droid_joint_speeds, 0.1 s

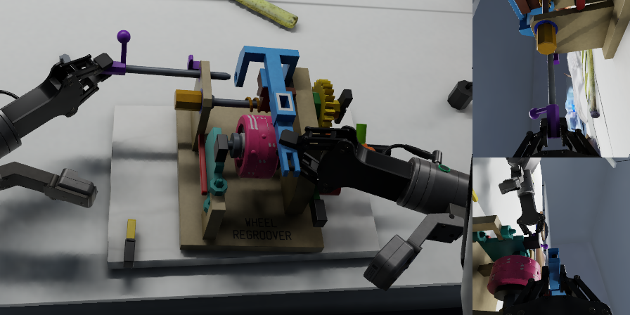R joints 55 58 -95 -102 -31 -14 -28, 407 -17 179, 39 92 -2, 7 0 100, 12. L joints -62 43 114 -54 27 -22 61, 566 179 120, 60 -79 10, 16 -1 -99, 16. Camera 2 203 750, 55 -23 -81, -12 -97 19

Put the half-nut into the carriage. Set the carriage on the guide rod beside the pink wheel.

[0.00, 0.00, 0.00, 0.00, 0.00, 0.00, 0.00, 1.00, 0.00, -0.03, -0.01, -0.01, -0.02, 0.03, -0.03, 1.00]
